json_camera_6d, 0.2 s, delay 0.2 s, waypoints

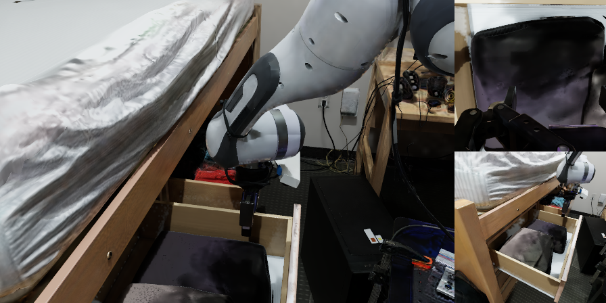R 52 170 928, -1 90 44, -18 44 -88, 87. Camera 1414, 0 -86 -51
{"arm": {"position": [0.052, 0.170, 0.928], "rotation": [0.983, 0.088, -0.162, -0.184, 0.436, -0.881], "gripper": 0.087}}

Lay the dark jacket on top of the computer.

{"arm": {"position": [0.030, 0.167, 0.927], "rotation": [0.981, 0.092, -0.169, -0.192, 0.502, -0.843], "gripper": 0.087}}
